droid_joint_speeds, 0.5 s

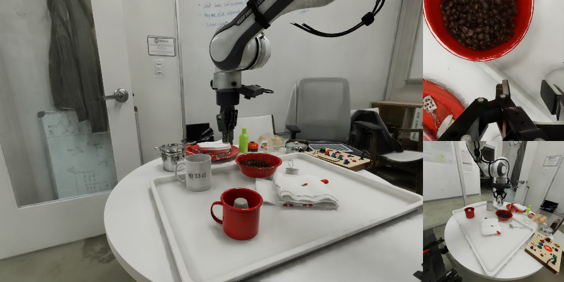R joints 0 47 11 -77 -11 123 -22, 735 99 145, 1 -2 -100, -58 81 -2, 38. Camera 134 490 327, 85 -46 -26, -48 -88 -2

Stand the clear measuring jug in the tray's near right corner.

[-0.14, 0.02, -0.02, 0.02, -0.01, 0.03, -0.26, 0.55]
